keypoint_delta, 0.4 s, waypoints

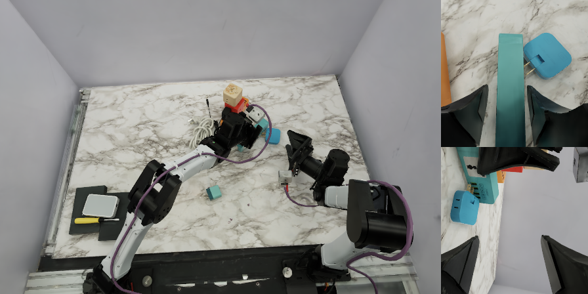R 224 781 417, -71 18 68, -13 -98 12, 79. L 110 840 495, 65 42 63, 70 0 -72, 48. Camera 889, -1 89 45, 100 1 0

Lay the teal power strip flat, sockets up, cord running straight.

R501500501498500498498500498 L509513506495504503500504496
